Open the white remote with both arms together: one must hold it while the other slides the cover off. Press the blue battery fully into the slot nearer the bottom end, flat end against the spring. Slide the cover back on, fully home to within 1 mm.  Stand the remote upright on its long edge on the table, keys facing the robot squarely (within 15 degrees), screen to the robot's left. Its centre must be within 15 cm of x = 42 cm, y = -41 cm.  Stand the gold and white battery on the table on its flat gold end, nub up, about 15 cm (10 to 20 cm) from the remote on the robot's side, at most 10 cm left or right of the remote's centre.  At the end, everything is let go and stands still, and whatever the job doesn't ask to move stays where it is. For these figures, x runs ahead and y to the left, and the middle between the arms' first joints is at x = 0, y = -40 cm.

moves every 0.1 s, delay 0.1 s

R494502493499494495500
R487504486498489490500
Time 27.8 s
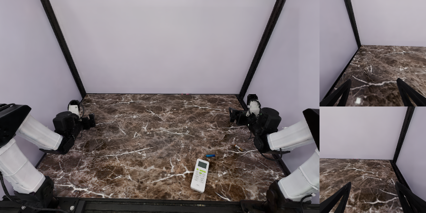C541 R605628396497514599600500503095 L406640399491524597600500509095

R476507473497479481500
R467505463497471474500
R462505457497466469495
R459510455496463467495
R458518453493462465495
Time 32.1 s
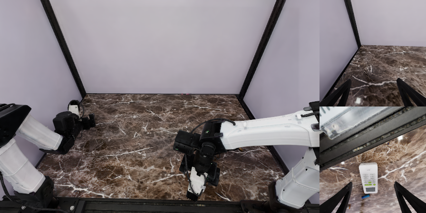C541 R541653319498600500410498543089 L406640399491524597600500509095

R509534498500496499491
R504528499500497500491
R502523499500498499489
R503521499499498498494
R506519497499499497500
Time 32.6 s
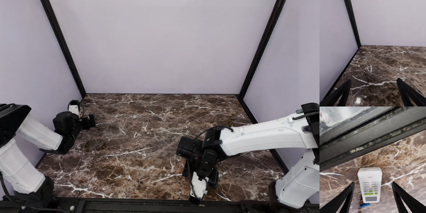C541 R543660319496600501408496540078 L406640399491524597600500509095

R508518497498499497500
R509517496498499496500
R509515496498499496500
R509514495498500496500
R509514495498500496500
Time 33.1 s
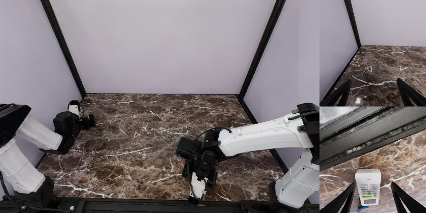C541 R542662320496600501408496539076 L406640399491524597600500509095

R509514495498500496500
R509512495498500496500
R505507497
R502502498
hold
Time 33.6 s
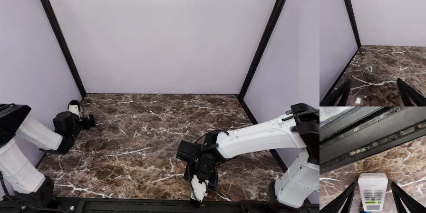C541 R544665319499600500408499539076 L406640399491524597600500509095

hold
hold
R500500499500500500460 L507500498498502497494
R500500499500500500460 L514499495497504494494
R500499499500500500460 L521498493495506492491
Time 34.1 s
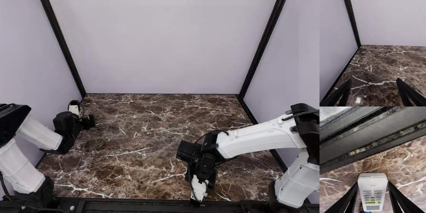C541 R544665319499600500408499539059 L406640399491526596600499509092

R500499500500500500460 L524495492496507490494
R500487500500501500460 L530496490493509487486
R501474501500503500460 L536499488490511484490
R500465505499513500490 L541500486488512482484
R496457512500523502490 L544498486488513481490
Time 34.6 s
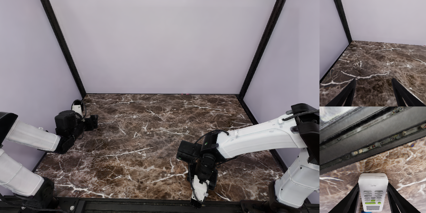C541 R546664318501600499408501540055 L417639394505533594599488499073

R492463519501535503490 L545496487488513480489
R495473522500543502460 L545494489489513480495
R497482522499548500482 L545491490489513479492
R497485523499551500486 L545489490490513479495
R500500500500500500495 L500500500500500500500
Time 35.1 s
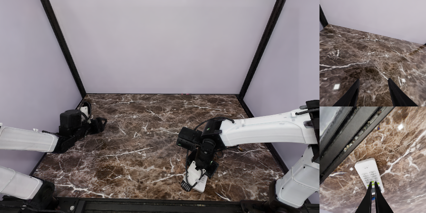C541 R544655325498600500431499572003 L433641387528544585593466487058

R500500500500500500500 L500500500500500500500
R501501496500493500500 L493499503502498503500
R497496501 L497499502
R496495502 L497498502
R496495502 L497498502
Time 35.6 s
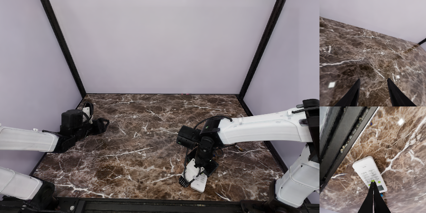C541 R545656325500600499436500577000 L435641386532546583592463485057

R496495502 L497498502
R496495502 L497498502
R496495502 L497498502
R496495502 L497498502
R497496498501493502540 L497498502
R497498494501486502540 L497498502
R497500487501475502540 L498498502
R498502480502466502540 L498498502
R500508480501467501540 L499498502
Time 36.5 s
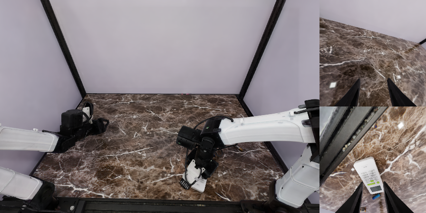C541 R544655324499600500426499568050 L435641386531546583592464485057

R503514483501472500527 L499498501
R503518491500482499507
R502521495500490500500
R501520497500494500496
R502521497500497499500
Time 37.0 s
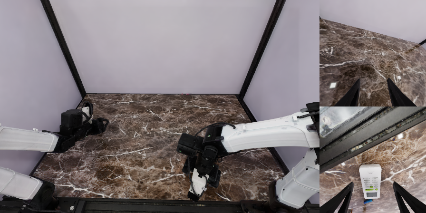C541 R544658320497600501411497546084 L434641386531545584592464485057

R503520496499498498491
R503518496499499498494
R504516496
R504515495
R505513495499499498500
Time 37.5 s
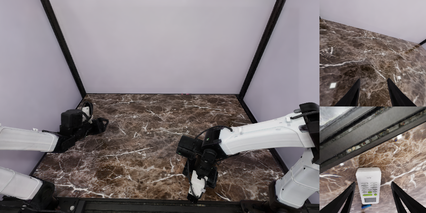C541 R543661321496600501411496545076 L434641386531545584592464485057

R506512495499499497500
R506511495499499497500
R506510495498499497500
R507510495498499497500
R506509495499499497500
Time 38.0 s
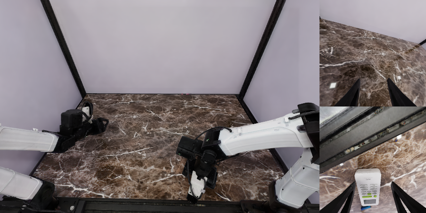C541 R543662320496600501411496545076 L434641386531545584592464485057

R504506496
R501502498
hold
hold
hold
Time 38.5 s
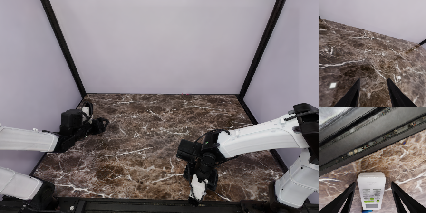C541 R544664319498600501410498544076 L434641386531545584592464485057

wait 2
R503502500499501499500
R505504499
R505504499
R503503500
hold
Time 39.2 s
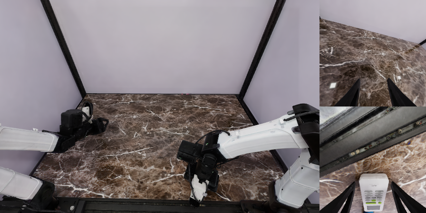C541 R545665319499600500410499544076 L434641386531545584592464485057

R499499501
hold
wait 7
R499500501500500500460 L506500499498501497500
R499499501500500500460 L511500497497503495500
R499499501500500500460 L516499495496504493500
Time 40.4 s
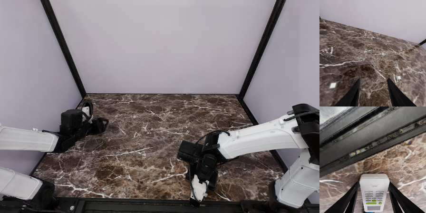C541 R545665319499600500410499544059 L434641386531545584592464485057

R499499501500500499460 L521499494495506492500
R499487502500502499460 L526499492494507490500
R498474502500503499460 L530498491493509489500
R497466507500513500490 L534497491492510487500
R497462512500522501490 L538495490491511486500
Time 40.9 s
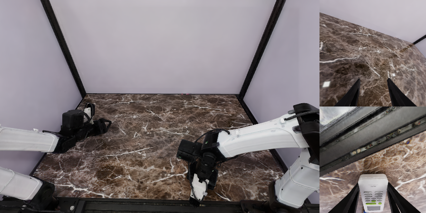C541 R545663319500600499411500545055 L439641384539546580588456483057

R499468516500534501490 L541493491491511484500
R500476519499542500490 L542492491490511484500
R500483519499547500490 L542494491490511484500
R498487520499550500490 L541496490489511484500
R498490520499551499490 L541497490489512484500
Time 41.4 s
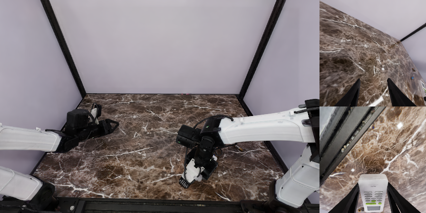C541 R544654326498600500434499576055 L451640379555546570578441478057

R497491520499552499490 L542495490489512483500
R496491521499553499490 L543492492491512483500
R496490521499553500490 L544489492492512482500
R496490522500553500490 L544488492492512482500
R497490522500553500490 L544487492492512482500
